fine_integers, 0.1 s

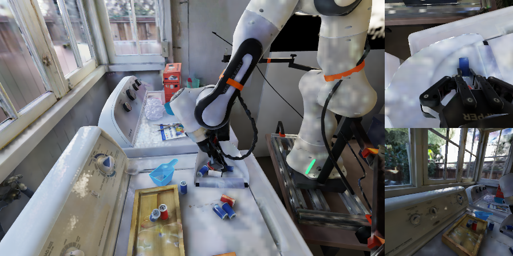R 341 119 23, -52 2 -85, 4 100 0, 23. Camera 385 679 558, 12 -83 -54, -99 -15 0
34134,11882,2337,-470,-25885,-93,2282

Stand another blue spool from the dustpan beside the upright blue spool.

34530,11805,4213,-442,-25835,-18,45
